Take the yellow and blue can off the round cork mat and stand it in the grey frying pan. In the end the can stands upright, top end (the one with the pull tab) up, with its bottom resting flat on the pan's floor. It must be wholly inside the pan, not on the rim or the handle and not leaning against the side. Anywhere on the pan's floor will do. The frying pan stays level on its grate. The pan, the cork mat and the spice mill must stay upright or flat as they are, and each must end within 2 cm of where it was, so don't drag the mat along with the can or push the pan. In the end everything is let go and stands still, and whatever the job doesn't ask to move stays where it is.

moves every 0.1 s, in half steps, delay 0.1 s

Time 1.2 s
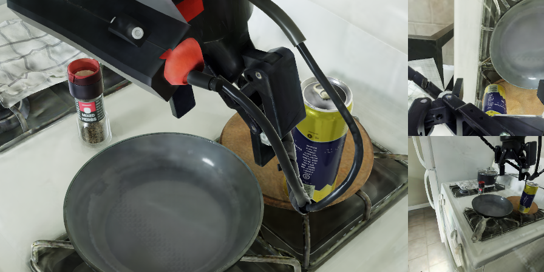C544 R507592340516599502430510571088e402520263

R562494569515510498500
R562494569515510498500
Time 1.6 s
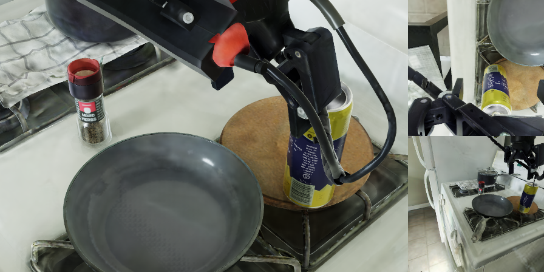C544 R515592349518598507433507574088e408522269

R545494550512508502500
R541494544510506501500
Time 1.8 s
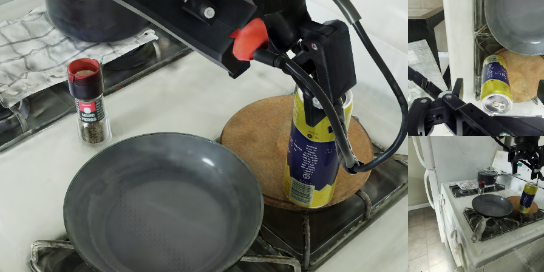C544 R518593353519598509434506575088e411523272

R534494538510506501500
R531494535511506499500
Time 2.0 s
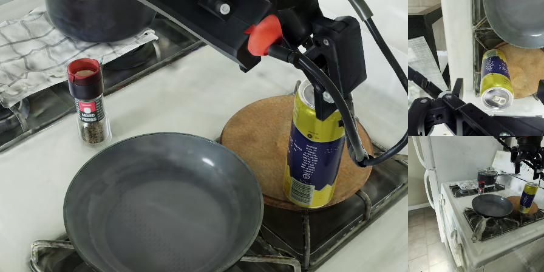C544 R520593355519598510435505576088e413524274

R528494532511506499500
R525494529510506501500
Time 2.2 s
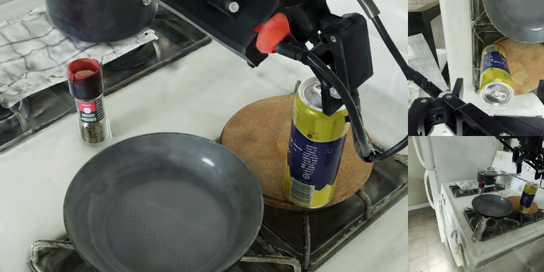C544 R522593357519597511435504576088e414524275

R523492526510506501500
R525492527508506500500
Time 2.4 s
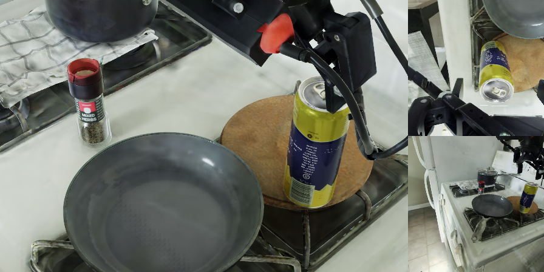C544 R523593358520597512436503577088e415525276

R525492527508504500500
R520494523508504500500
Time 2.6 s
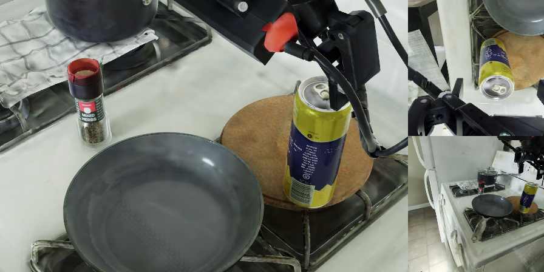C544 R524593359520597513436503577088e416525276

R517494518506504502500
R512492514506504502500
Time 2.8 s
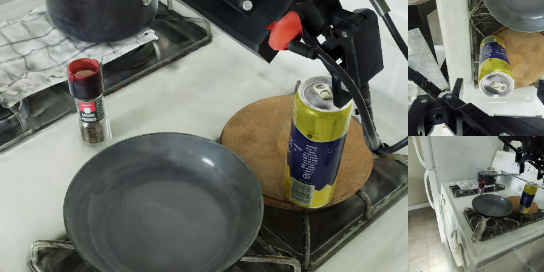C544 R525594360520597513437503577088e416525277

R511490512506502502500
R509490511506502502500
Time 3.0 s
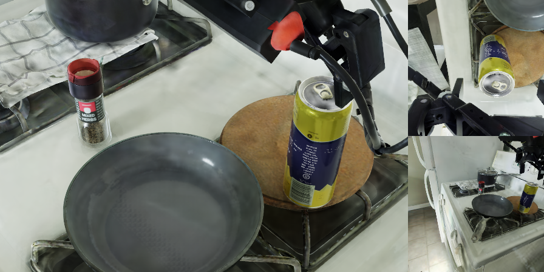C544 R525594360520597513437503577088e417526277

R509490511506502502500
R508494509
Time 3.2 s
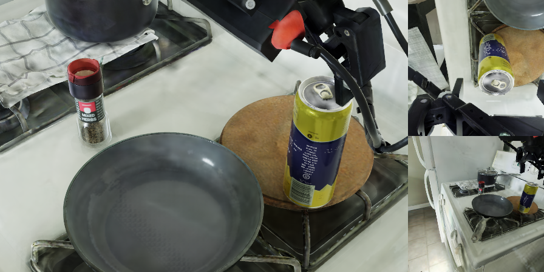C544 R525593361520597514437502578088e417526277

R506496506
R503500503
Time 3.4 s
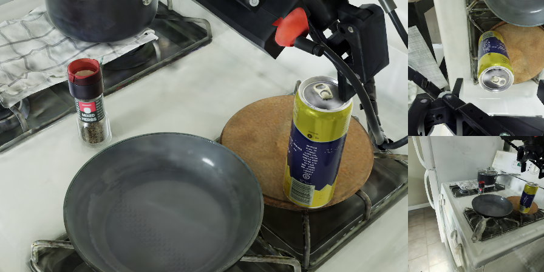C544 R526593361520597515438500578088e417526278

hold
hold
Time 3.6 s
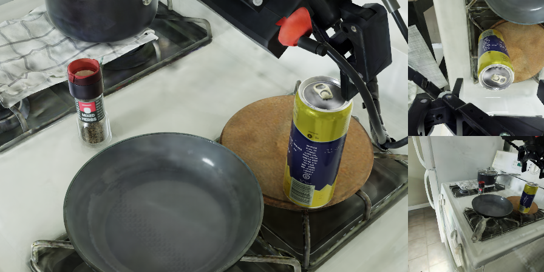C544 R527593362520597516438500578088e418526278

hold
R496498499
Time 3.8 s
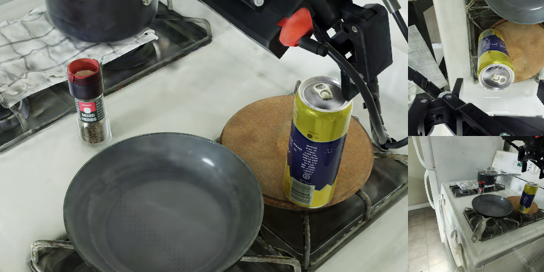C544 R527593362520597516438500578088e418526278

R496498499
R496500499
R496500499
R496500499
R496500499
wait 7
R508522509
R517546520
R522568524
R525578527
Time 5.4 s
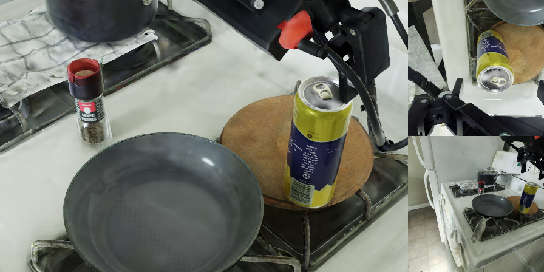C544 R527595362519597515437500578088e419527279

R526576523
R523564520
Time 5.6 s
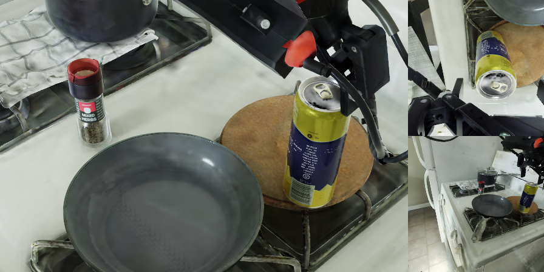C544 R528600364519597515437500578088e420528281

R518548516
R513538512
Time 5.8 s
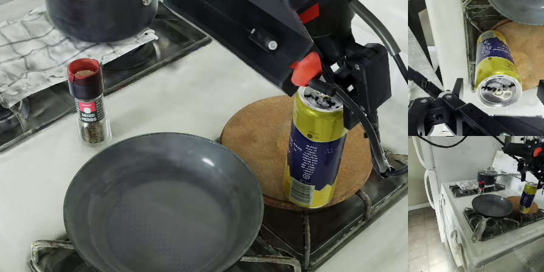C544 R529605365519597515437500578088e422529282

R510530509
R508528509
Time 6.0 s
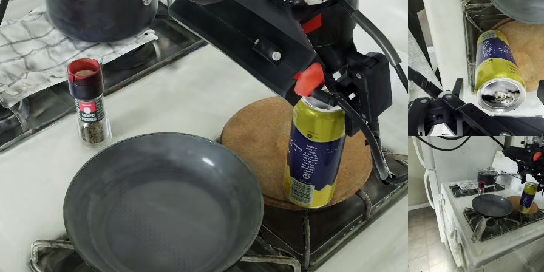C544 R530607366519597514437500578088e423530283

R508528509
R508528509
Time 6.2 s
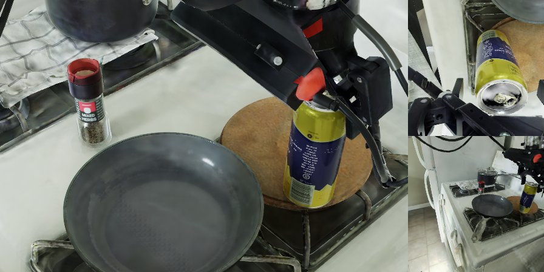C544 R531609366519597515437500578088e424530284

R508530509
R506526508
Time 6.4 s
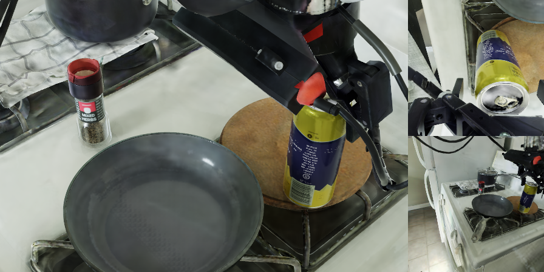C544 R531610366519597515438500578088e424531284

R505520506
R505516506
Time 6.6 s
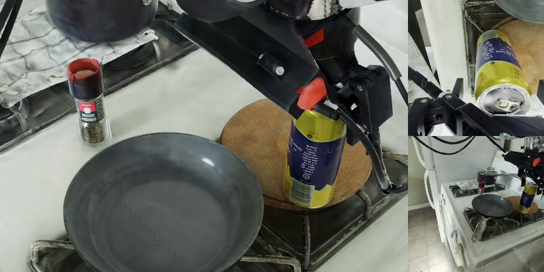C544 R531611366519597515438500578088e424531284

R503512505
R503510505
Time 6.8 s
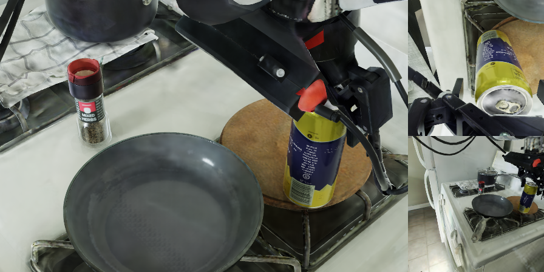C544 R531611366519597514438500578088e424531284

R503510505
R501510503
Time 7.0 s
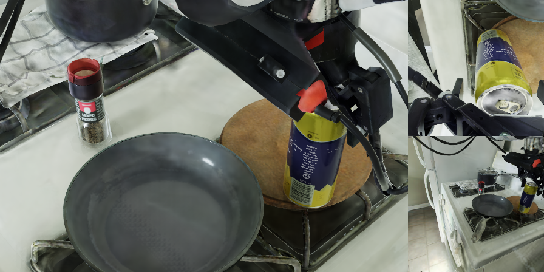C544 R532612367519597515438500578088e424531284

R499508502501500498460
R500504500500500500460
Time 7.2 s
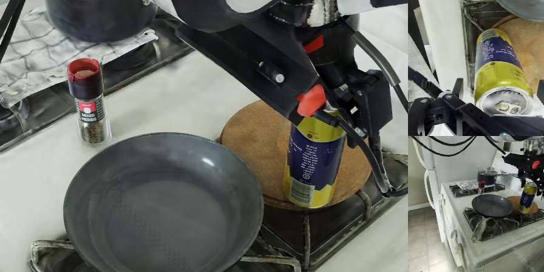C544 R532612367520597516437500578088e424531284

R500500500500500500460
R500498500500500500460
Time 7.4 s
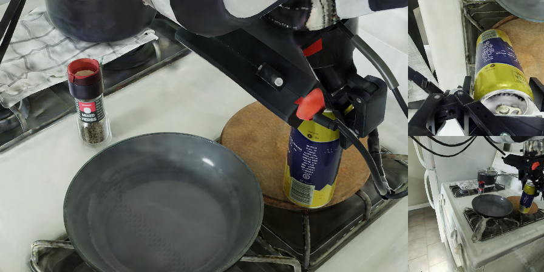C544 R532613367520597516437500578065e424531284

R500498500500500500460
R500498500500500500460
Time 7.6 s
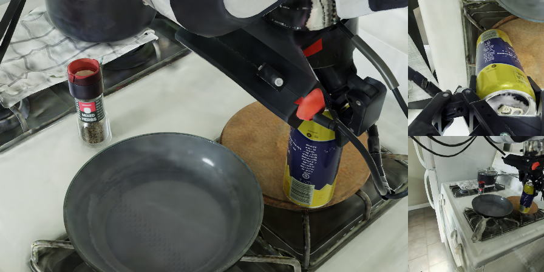C544 R532613367520597516437500578058e424531284

R500498500500500500460
hold
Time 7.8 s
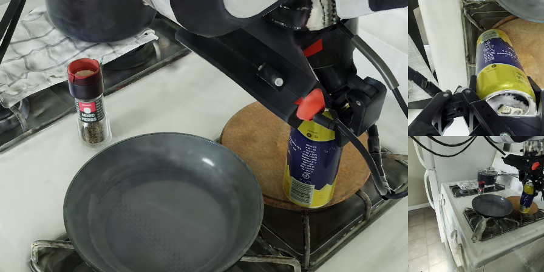C544 R532613367520597516437500578058e424531284

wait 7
R500474500
R500448500
R489410496
R477376493
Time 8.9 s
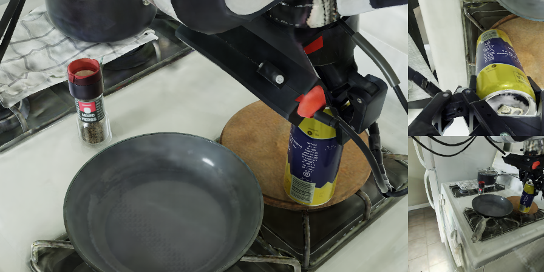C544 R532611367520597516437500578058e424531284

R448380484
R425398477
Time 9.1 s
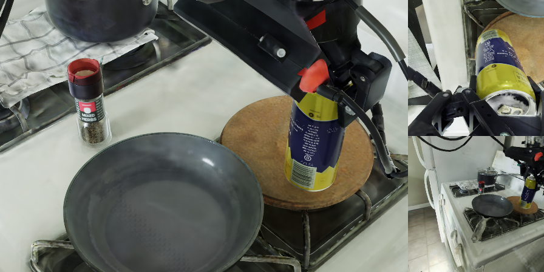C544 R531604367519597516437500578058e423530283

R418428473
R406462467
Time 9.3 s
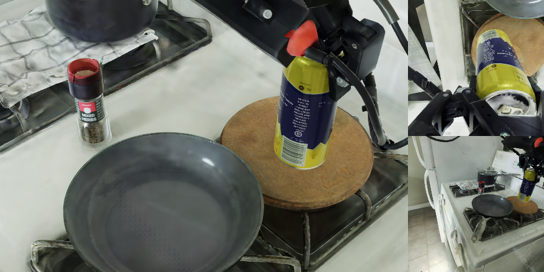C544 R527596367519597517436499577058e420528280

R399488460496506499490
R400500457496506499490
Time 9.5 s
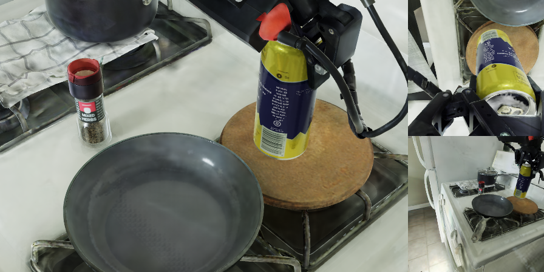C544 R521594366518597518435498576058e416525277

R401510455497506497490
R405514454496506492490
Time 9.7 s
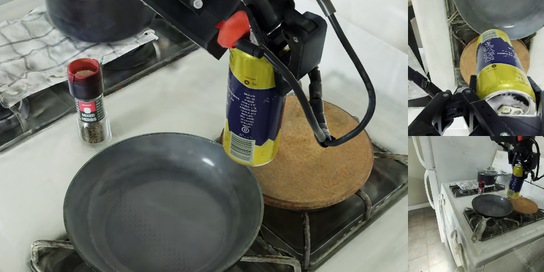C544 R514595364516597518435497576058e412523274

R411518456497506491490
R417530458497506491490
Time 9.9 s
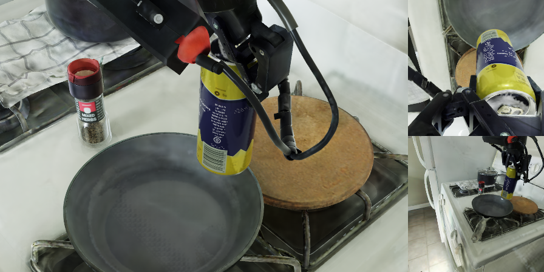C544 R507597363516597517435497576058e408522271

R423538459499506491490
R435542461499506491490
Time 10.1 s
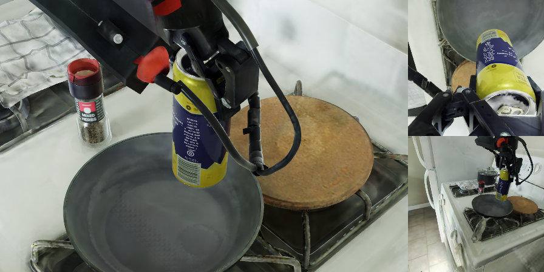C544 R501600361516597517435497576058e404521268

R454528467497506491490
R469524472497506491490
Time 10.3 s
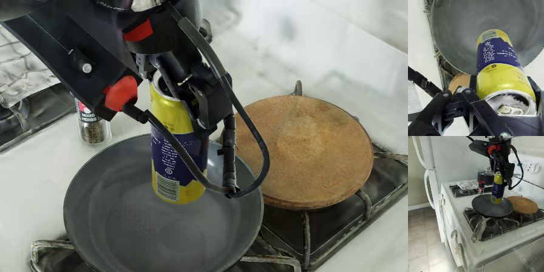C544 R496605359516597517436497576058e402520265

R481520480499506491490
R488518484499506491490
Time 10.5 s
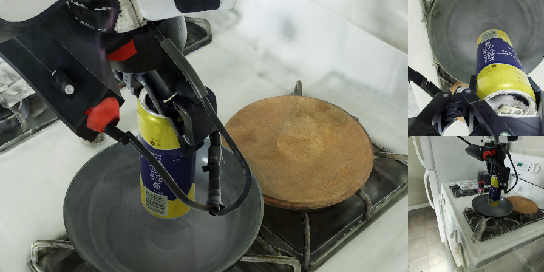C544 R494608358516597517436497576058e400520264

R490516484499506491490
R493504487499506491490
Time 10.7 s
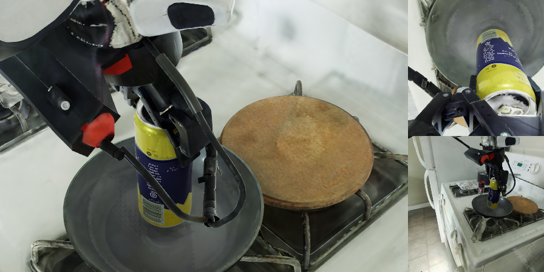C544 R493611358516597517436497577058e400520264

R495500488499506491490
R497498491499504491490
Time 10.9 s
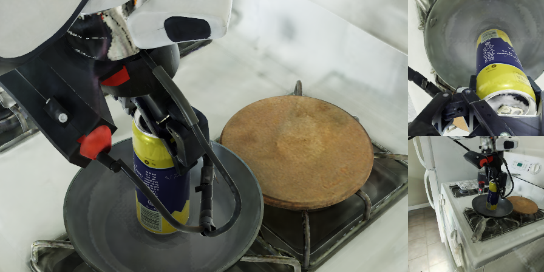C544 R492613357516597517436497577058e400520264

R499500491499504491490
R499498491497504491490
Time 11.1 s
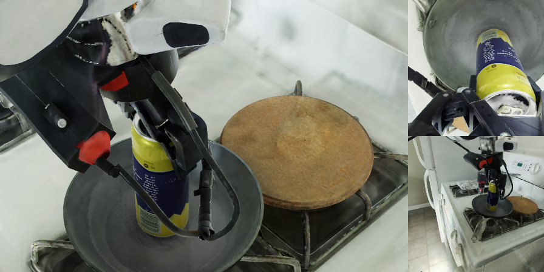C544 R492614357516597517436497577058e400520264

R500500492496504492490
R500504492496504492490
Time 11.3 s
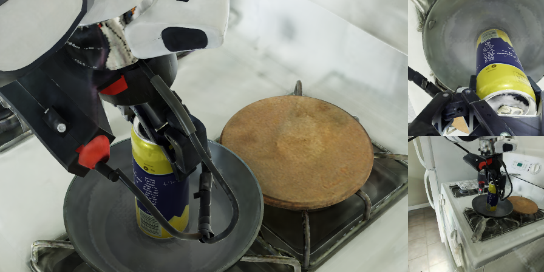C544 R492614357516597517436497577058e400520264

R500506492498504493490
R500506492498504493490
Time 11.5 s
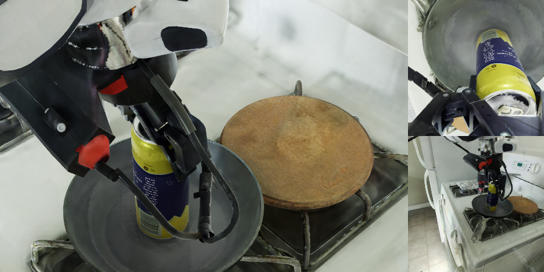C544 R492614357517597517436497577058e400520264

R499506491496504492490
R499506489495504494490
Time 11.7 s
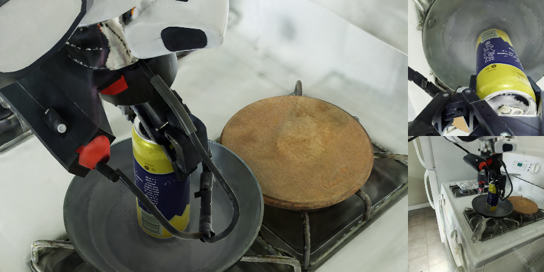C544 R492614357517597518436497577058e400520264

R499506489495506494490
R497504489497504495490
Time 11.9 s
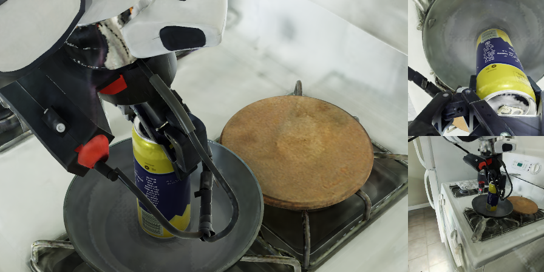C544 R492614357518597517436498577058e400520264

R497504489497504495490
R497504489
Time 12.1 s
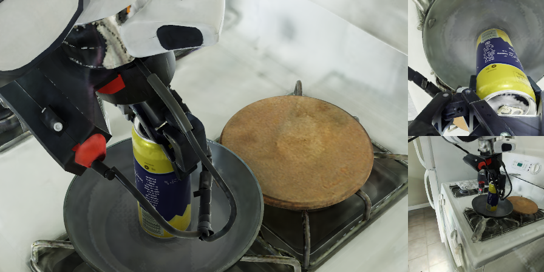C544 R492614357519597517437498577058e400519264

R499504489
R499504489
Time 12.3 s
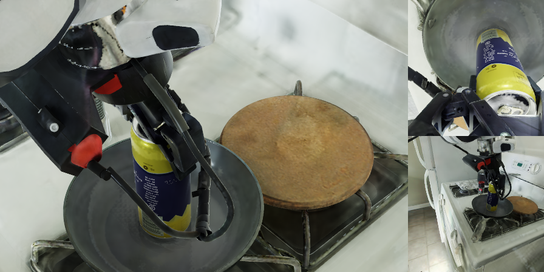C544 R492614357520597517437499578058e400519264

R499504489
R499504491
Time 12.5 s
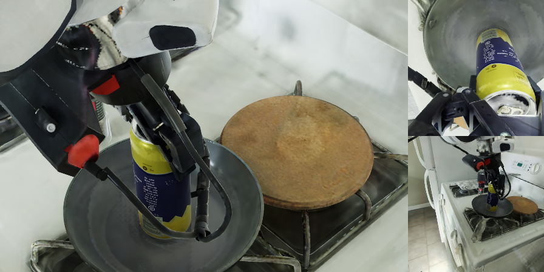C544 R492614357520596517437500578058e399519263

R500504494
R499504496
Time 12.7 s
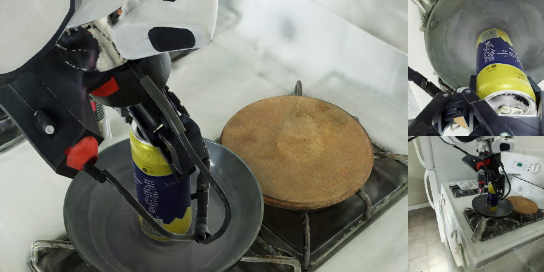C544 R492614357521596517438500578058e399519263

R499504497
R499504497
R499504497499500502530
